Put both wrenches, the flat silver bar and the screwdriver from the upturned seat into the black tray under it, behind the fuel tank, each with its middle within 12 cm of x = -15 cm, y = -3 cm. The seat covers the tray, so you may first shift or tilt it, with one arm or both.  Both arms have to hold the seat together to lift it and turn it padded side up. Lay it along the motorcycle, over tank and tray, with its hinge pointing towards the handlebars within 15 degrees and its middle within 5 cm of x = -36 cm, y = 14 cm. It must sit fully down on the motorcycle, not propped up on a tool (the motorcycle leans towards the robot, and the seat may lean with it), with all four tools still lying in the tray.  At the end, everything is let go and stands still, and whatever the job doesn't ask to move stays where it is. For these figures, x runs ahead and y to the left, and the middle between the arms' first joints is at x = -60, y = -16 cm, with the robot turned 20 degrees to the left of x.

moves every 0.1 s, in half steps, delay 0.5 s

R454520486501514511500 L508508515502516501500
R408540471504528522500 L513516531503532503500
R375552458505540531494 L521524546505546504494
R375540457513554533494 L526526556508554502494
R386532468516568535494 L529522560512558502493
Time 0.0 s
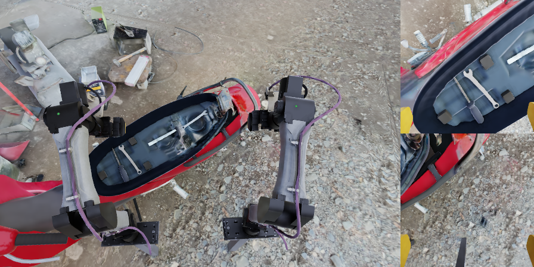C556 R560658368499587548600500502093 L421660361499588547600498505093

R390538476516574536500 L533518561515562500500
R391540480515578538500 L537518562515564500500
R390542482517580539500 L537520562515564500500
R390538484518580541495 L538520560515564500500
R388540488518582543495 L538516560515564500500
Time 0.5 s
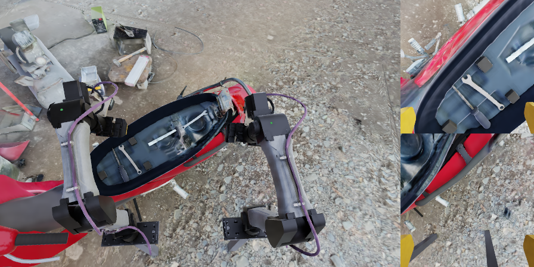C556 R537670359491589545599514494087 L422664365505589546599500488087

R385546491516580543494 L540516561516564501494
R382548488516580543500 L541512563517564499494
R385548493514558542500 L542510566519562500493
R388550496514536542500 L544514566520558498495
R417556524514528534500 L545524558518542497500
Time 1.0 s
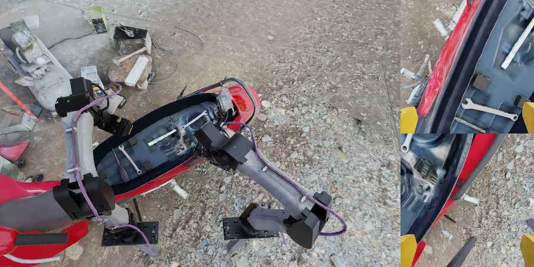C556 R510681349488586549588532465081 L426670375520588543589502455084

R439564548513524525500 L543530549516528497500
R464544547512520516500 L531516535514516496500
R481518534512514510500 L521510519508510494500
R495494523512510508500 L513502512506508494500
R500492519510508503500 L512502508504506493500
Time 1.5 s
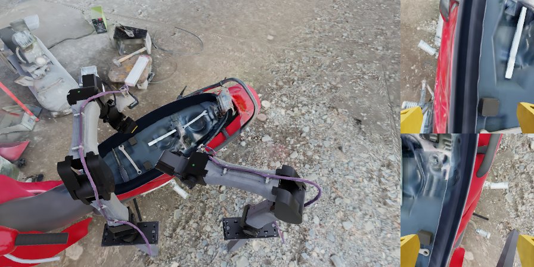C556 R485694343485583554567549444077 L432679385532588536569504428075

R508496515509508499500 L513504506502506492500
R512498514508506496500 L513504504500506492500
R511498512508506496500 L511504504500506492500
R510500509506504495500 L508504502500504494500
R507502504 L504502501
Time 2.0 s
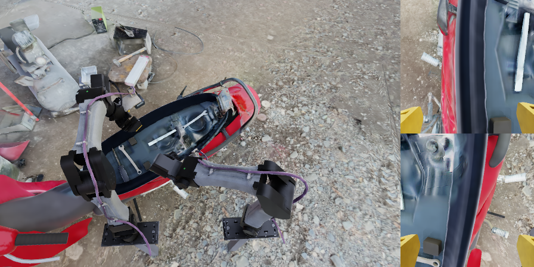C556 R478702347481580557558556440077 L435681390534586538564509423075

R504504501
R503504499
hold
hold
hold
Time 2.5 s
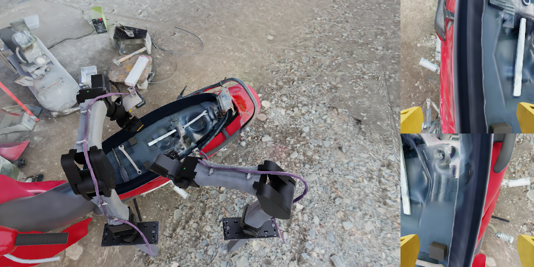C556 R479701348483578560556558441077 L437682390538584538562508422075

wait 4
R498526520498504499500 L511526512
R494550540497510501500 L521552526499498502500
R491570556497514501500 L530572537
R486570558499514504500 L532574546
R477554552501510509500 L523558547505494504500
R475540547503508511500 L515546547506492506500
R478520531503504511500 L503522537508492507500
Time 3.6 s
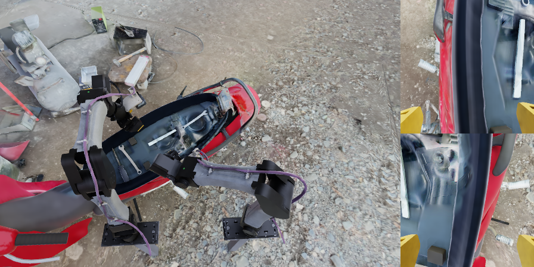C556 R480703350485578561556557440077 L437684391539584537561507421075

R482504517501502509500 L499506525507492504500
R485496508501498509500 L493498515505492504500
R488494505500498506500 L493496510503492503500
R489496503500498506500 L494498506501494504500
R491496501 L494498505501494504500
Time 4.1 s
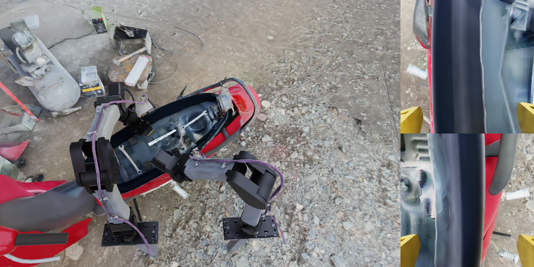C556 R480717360494579561551555434077 L444698396540585535560505420075

R493498502 L495498503501494504500
R496498501 L497496503
R496500499 L499496502
R497500497 L500496500
R497500497 L500494500
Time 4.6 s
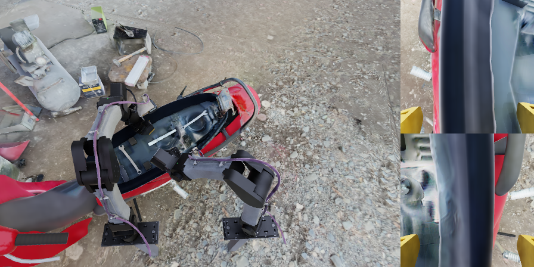C556 R479717361492578562550557434077 L444699398539584537561507421075

L500494500
L503496499
L503496499
L501496498
L501496498
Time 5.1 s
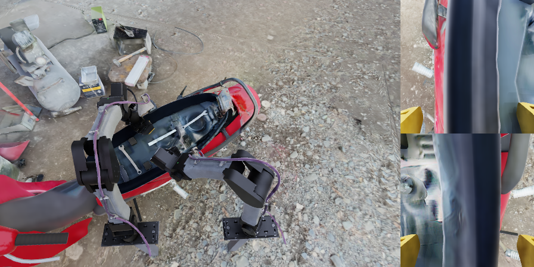C556 R478717362491578562548558434077 L444699398536585538563508423075

L500496500
L500496500
L500496500
L500496500
L500496500
L500496500
L500496500
L500496500
L500496500
R500498500500500500460 L500496500501502498460
R500498500500500500460 L500496500500502500460
R500498500500500500460 L497496503502500501460
R500498500500500500460 L498504506501502503460
R500498500500500500460 L496504505501502503460
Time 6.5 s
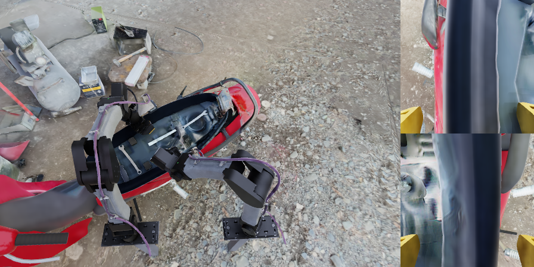C556 R478717361491578561549557434077 L444699399536585538563508422075

R500498500500500500461 L496504505501502503460
R502498501500500500461 L496504505501502503460
R502474501 L498480506
R501448503 L498454508
R500426506501500498490 L499432510
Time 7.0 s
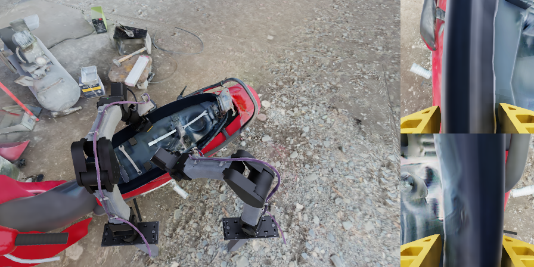C556 R478717361490578561549557434040 L444698398538585538563506423044

R501406511 L500410513506502500490
R505390523508502500490 L507388525514502496490
R509380537512502502490 L512366535523502493490
R526372563517502499490 L528356559529502486490
R543366583523502495490 L541352578533502481490
R542384572523502495490 L537368568535502482490
R534402551523504495490 L535386549535502482490
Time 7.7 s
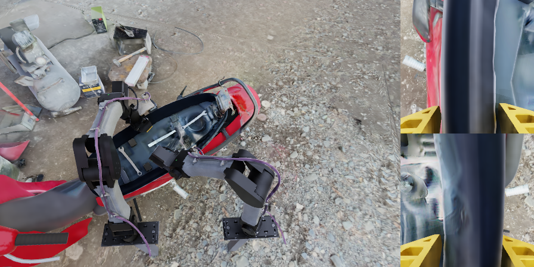C556 R478715360493582557552552432040 L443699397535589530564500423044

R522416530521504498490 L525398529532504485490
R512418527521504500490 L519400525531504487490
R512420527521504500490 L519400525531504487490
R512420529523504501490 L519398525533504487490
R510424528522504503490 L519402527533504487490
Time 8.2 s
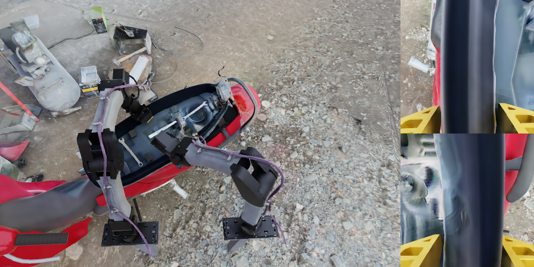C556 R480707367493583555554550432040 L445692403535589529565499424043

R508436528522504503490 L516410528533504489490
R501446523519504506490 L511422524530504491490
R495460517515504507490 L505436518526504496490
R488474513510504509490 L500452515521502498490
R486486510507504511490 L498470514517502499490
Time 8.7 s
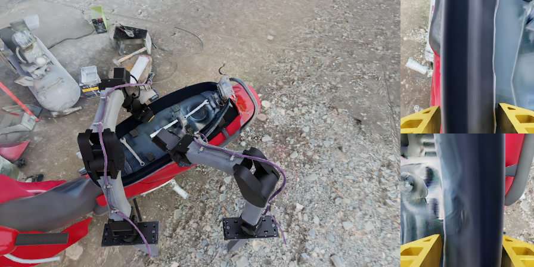C556 R482704367495583555556548432040 L446690403537589529565497424043

R486496506503502509490 L496484513511502499490
R486502504501502509490 L496494511506502500490
R486504504501502509490 L497496510
R486504504501502509490 L497496510
R487504502500502506490 L497498510
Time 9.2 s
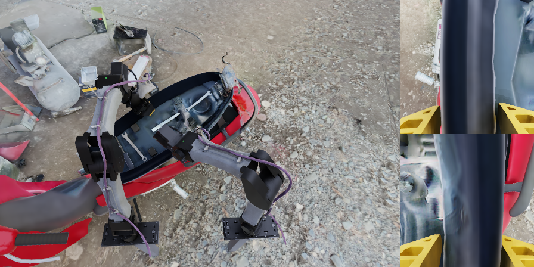C556 R485697370497579561557552436039 L448681405541584536564502423043

R489504503500502506490 L496500507
R509498538501486503490 L495498522503484499490
R527494574501470498490 L491496535501468496490
R536490591502454494490 L487498536500452492490
R543490591503446490490 L486504523497444491490
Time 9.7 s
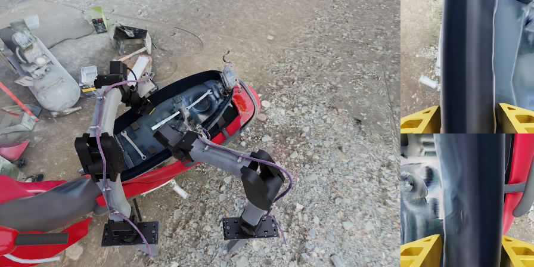C556 R484696370497578562556553436039 L449680406541583538563504423043

R542492578502442486490 L485516500493440487490
R536494566501438484490 L479524481490436486490
R526492558499434483490 L476524463490432486490
R519488560501432484490 L473518458492430487490
R511490560503432484490 L474518450494428486490
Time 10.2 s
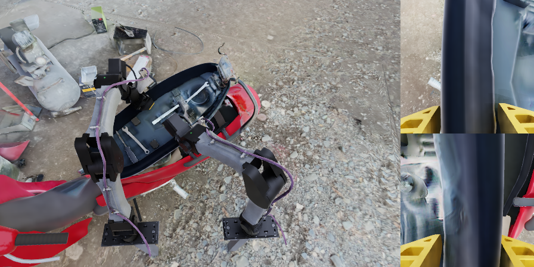C556 R487695381488577562561555444039 L447677412539579548572507431043

R503496558502432486490 L477524447495428488490
R498504554502432486490 L479534441493430487490
R493508548500434485490 L482540436493430487490
R488510546502434486490 L485542434494430486490
R483510547504434487490 L487540433496430486490
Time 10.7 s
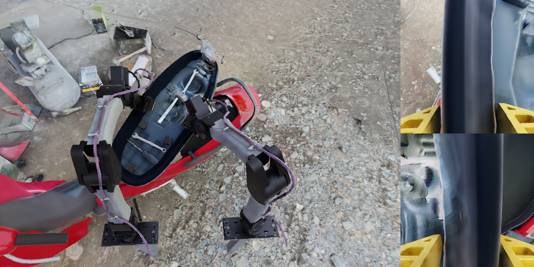C556 R494692392474579555581549467039 L445679409528576558590499457043

R470508541508434488490 L484538426500428487490
R456506534510432488490 L480538418504428489490
R434508517512432489490 L468542402506426489490
R417510503511432491490 L458544393507428490490
R408516492513436493490 L453544391506432494490
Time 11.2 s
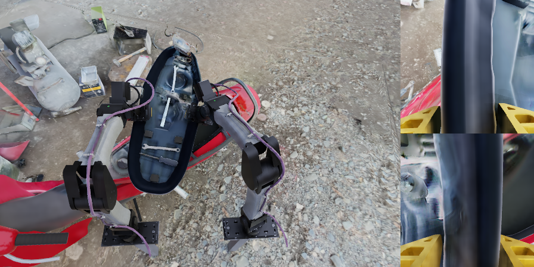C556 R495690399464583543591541499039 L442681397513575565599489493043

R405522489511440497490 L451544396508436496490
R404532485510446501490 L457548405506440500490
R407540481510448503490 L457554409506444502490
R407550475506452506490 L457558411503448505490
R405558470506456508490 L452560412504450508490
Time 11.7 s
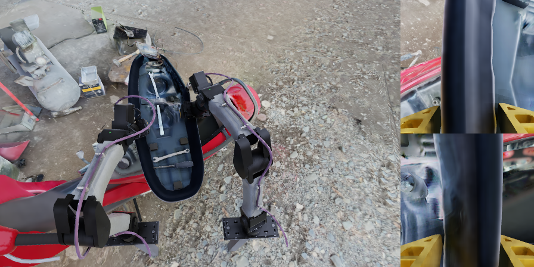C556 R488688400459585532589530534039 L438686379495572569593478529043

R424550482505466512490 L460546441501462511490
R442544497502476513490 L469534471498472512490
R461536511500484515490 L478522495498480514490
R467532519502486513490 L481520507500482515490
R467530519502486513490 L481518507500482515490
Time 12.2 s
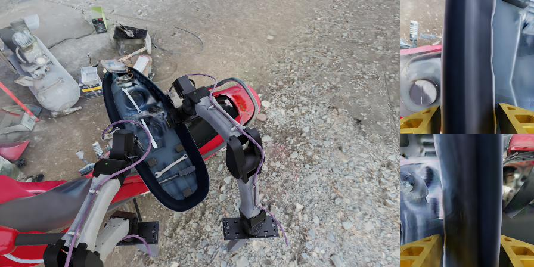C556 R474690393455586524577523559039 L433691359480569569581471552043

R467530517502486513490 L481518507498482514490
R467528517502488513490 L479516506498484514490
R471520514502490513490 L481510509500486513490
R474504511505492512490 L481502509503488511490
R477486512509494511490 L482490511507490511490
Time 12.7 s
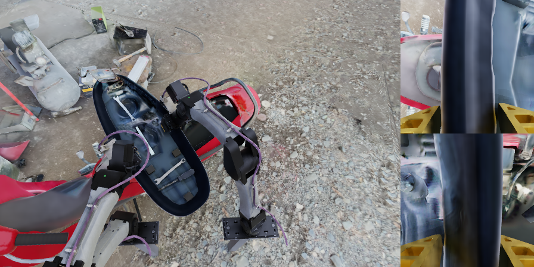C556 R470692389454586522573522564039 L431694353476569568577471557043

R484476510510496509490 L484482512510494509490
R489478507508498507490 L486482510508494509490
R492482504505500504490 L489486509506496506490
R497484501 L492490506505498506490
R500486500 L492492506505498504490
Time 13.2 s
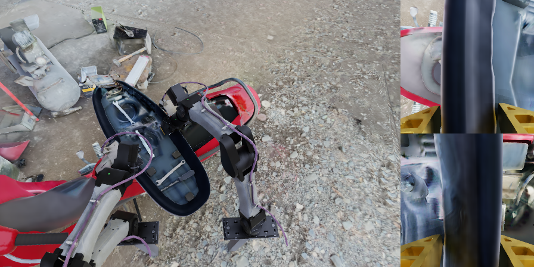C556 R468699390451586517570527566039 L430698352471571564575475562043

R502488501 L494492505
R503488499 L494492505
R503488499 L494492505
R503488499 L494492505
R503488499 L494494505
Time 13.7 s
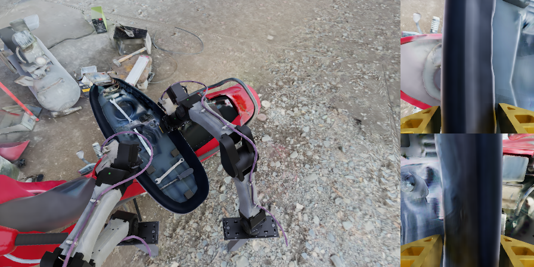C556 R466698392448584519568527568039 L429697353469569565574475562043

R505508497501502503490 L498512506505498504490
R509526499503502503490 L501530504506500506490
R511544497505502504490 L503548503508500507490
R515550492505502504490 L508554502508500507490
R516532490507502504490 L508538502509500505490
R516510495510502507490 L508518507513500506490
R510496501512502508490 L503506511513500506490
R507492504513500506490 L500504513513498504490
R503496503509498505490 L499510510512498502490
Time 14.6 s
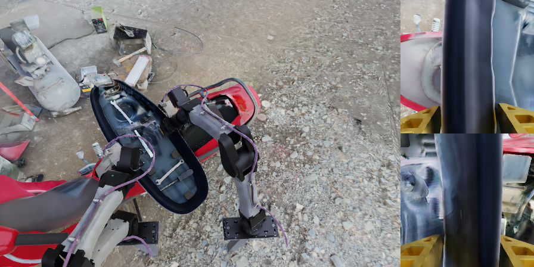C556 R466704392447582520567527569039 L429703353467568566575476562043

R504502501508498502490 L500514508508498500490
R504506499508498502490 L500516506506498500490
R504510501506498502490 L503520505505498497490
R504512501506496502490 L503522505505498497490
R502516501506496502490 L503526503504496495490
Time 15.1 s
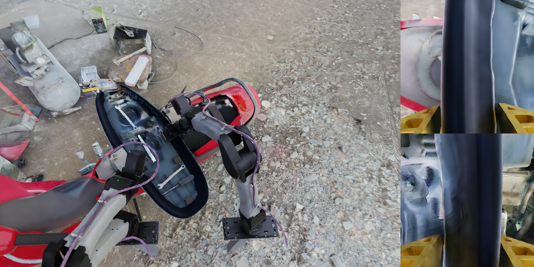C556 R468710391446581521568528568039 L430709353466565567576478561043

R504518499506496502490 L503528503502498494490
R504522499504496499490 L505530504502498494490
R504522499504496499490 L506528502500498494490
R504522499 L506528502500500494490
R504522499 L508526502498500493490
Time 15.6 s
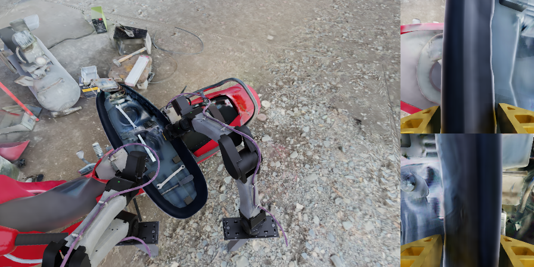C556 R468710391446581523569528567039 L430709353464563569577478560043

R504522499 L508526500498500493490
R504522499 L508526500498500493490
R504522499 L508526500498500493490
R504522499 L508526500498500493490
R504522499 L508526500498500493490
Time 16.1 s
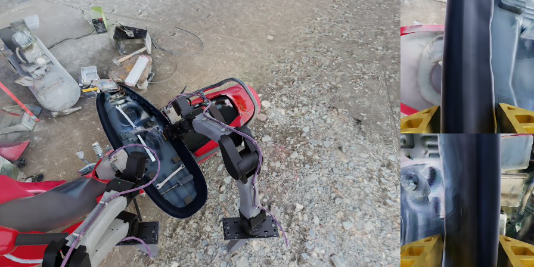C556 R468710391445580524569527567038 L429710354463561570577478560043

R503512499501498498505 L504512501499500496505
R500500500500500500500 L500498500500500500500
R500500500500500500522 L500498500500500500518
R500500500500500500522 L500498500500500500517
R507510492495500496513 L503504497497502497511
R526556464478500485500 L507544479478506495500
R534594452465500477500 L512556476473508494500
R535600450464500474500 L514558475473508494500
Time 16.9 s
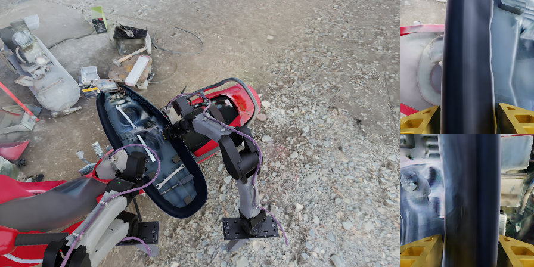C556 R467709392444579525569527568042 L429709354462560570577478560046

R541562444465500477500 L522534469473510494500
R546518439467500477500 L524508464473508494500
R547484429466510481500 L527482462473508494500
R545450424469520486500 L527464462475508492500
R538438420469534492500 L521462488469506490500
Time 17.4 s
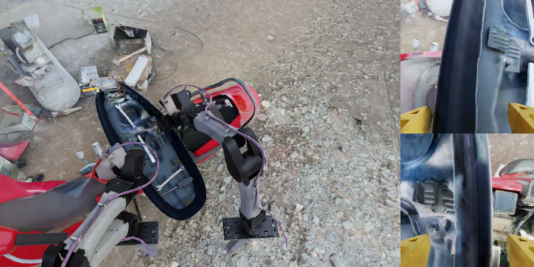C556 R463697398437569536566524571059 L427702357458551575575473560060

R530444419470544497500 L502498494451502495500
R523474400461560496493 L486546512431500499493
R528512385449576495493 L481582528418502499493
R538538372440588492491 L482588532417504497491
R546544374438598491494 L486582531418508495494
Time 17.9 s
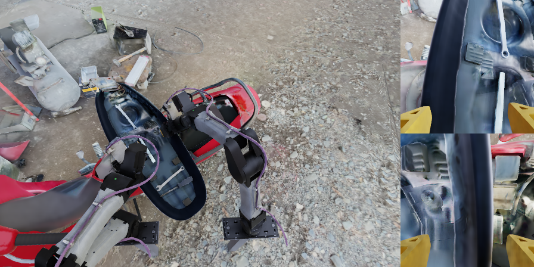C556 R469699391444578529571527565059 L432688359463548580576467555060

R550538380440602492491 L489570528423508492491
R554532381442606490494 L488570526421506492494
R559530380441606488491 L488576519418504489491
R561532379442606486494 L487580515416504488494
R566534378442606486491 L487582507414504488491
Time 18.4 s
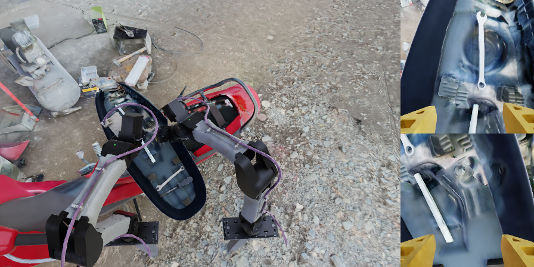C556 R467693374452581532587539532049 L431679376463560571573472562050

R568534377442606484494 L487582500410502486494
R568524410457582482500 L492588464418502489500
R568518444471556480500 L498594428428502490500
R567512469481534479500 L499598395431502493500
R564510476488520479500 L499586403439502493500
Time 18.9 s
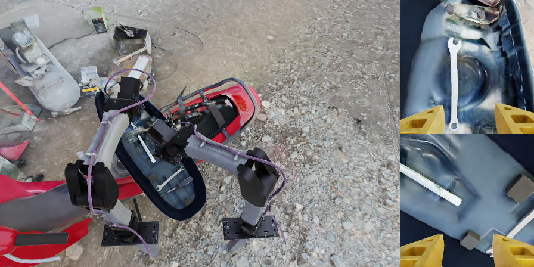C556 R466697354466590527586542470035 L428675399466573560573480566037

R562508477490514478500 L498580411445500493500
R562508477490510478500 L499576416447500494500
R555508479490506478500 L498574420449500495500
R546510481491504481500 L498568426453498496500
R538512485493502483500 L498560434459498498500
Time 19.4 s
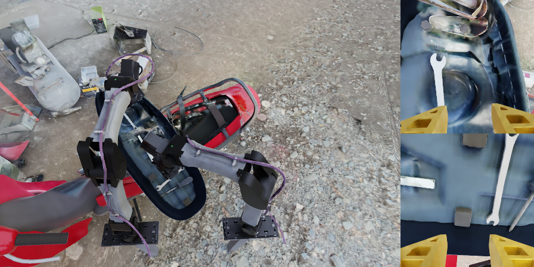C556 R467700344472594521569535436031 L427676408468581550573488567033

R529510488494500486500 L499546443466500500500
R520508490495498490500 L499528451475500500500
R512504495497498495500 L499512462481498500500
R505502497 L498506472487498500500
L498502480491500501500
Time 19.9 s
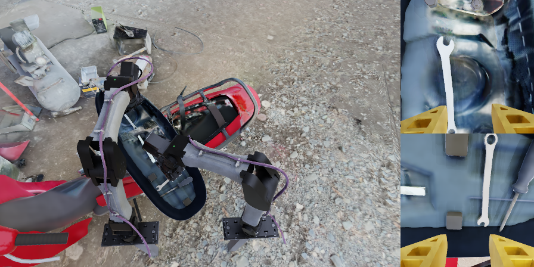C556 R471700342478595520566530432031 L427681404471586541573493567033

L499498491
L499496497
L499494502
L499494504
L499494504
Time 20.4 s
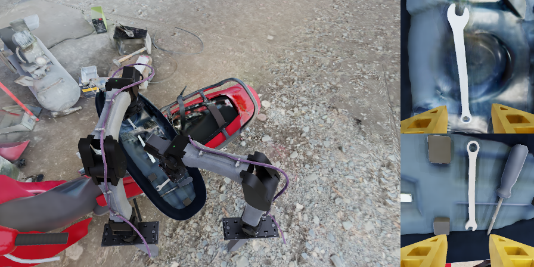C556 R475701341483597518568525431031 L427685398471591530574501568033

L498494506
R496498501 L498494506
R496498501 L499494504
L499494504
R496498501 L499494504
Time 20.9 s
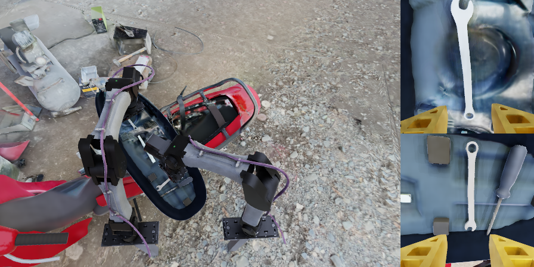C556 R475701341483597518568525431031 L427686397471591529574502568032

R496498501 L499496502
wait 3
R492536504505500504500 L490524505509496505500
R487574507512502508500 L479548512518494510500
R484602510514502509500 L473564519518494510500
R473600519517502512500 L471544531523494507500
R456572528516502516500 L474508544530496505500
R451562531512502514500 L479502540526498504500
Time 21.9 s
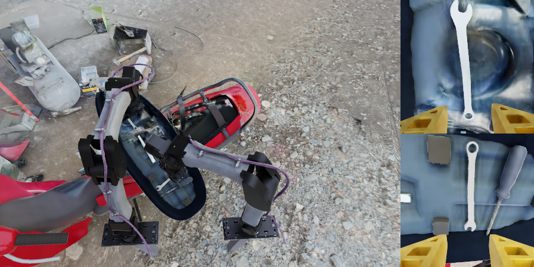C556 R475701341483597518568525431031 L427685397471591529573501568032

R461546523510502509500 L487498527518500502500
R477534514505502504500 L491494520516502501500
R487522508 L495492517514502502500
R492520506 L495492517514502502500
R494522505 L495492517514500502500
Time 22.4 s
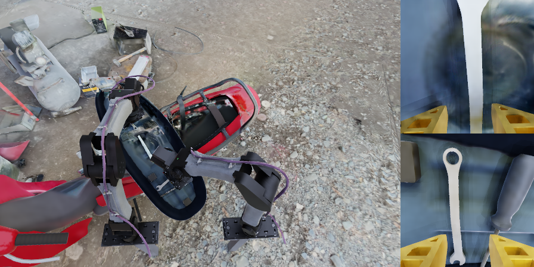C556 R475717342480596522567530432031 L423699398467590529571503570032

R497522503 L495490517514500502500
R499520504 L495490515513500500500
R500514500 L496488513513500500500
R500508500 L496488513510500501500
R500506500 L496490511508500500500
